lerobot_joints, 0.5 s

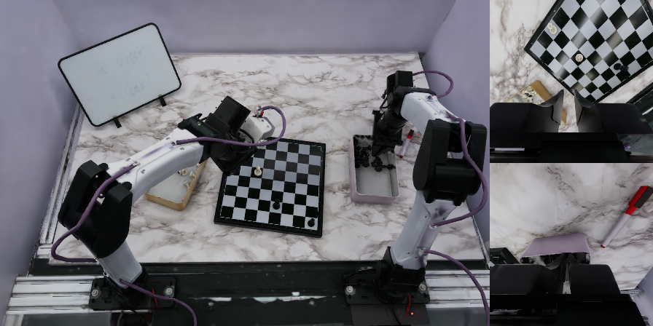R joints -7 114 81 -45 1 6, 379 -348 29, 20 -4 -98, -23 -97 0, 7. L joints -40 96 72 -36 5 14, 294 60 105, 31 -37 -87, -80 -60 -4, 25. Camera -169 45 953, 48 -1 -88, -2 -100 1
{"right_j1.pos": -6.7, "right_j2.pos": 113.7, "right_j3.pos": 80.8, "right_j4.pos": -44.9, "right_j5.pos": 0.6, "right_j6.pos": 6.4, "right_grip.pos": 8, "left_j1.pos": -39.8, "left_j2.pos": 96.2, "left_j3.pos": 71.9, "left_j4.pos": -36.1, "left_j5.pos": 5.1, "left_j6.pos": 14.3, "left_grip.pos": 28}

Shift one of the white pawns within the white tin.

{"right_j1.pos": -6.7, "right_j2.pos": 113.7, "right_j3.pos": 80.8, "right_j4.pos": -44.9, "right_j5.pos": 0.6, "right_j6.pos": 6.4, "right_grip.pos": 0, "left_j1.pos": -29.9, "left_j2.pos": 99.2, "left_j3.pos": 77.0, "left_j4.pos": -45.6, "left_j5.pos": 19.7, "left_j6.pos": 50.7, "left_grip.pos": 29}
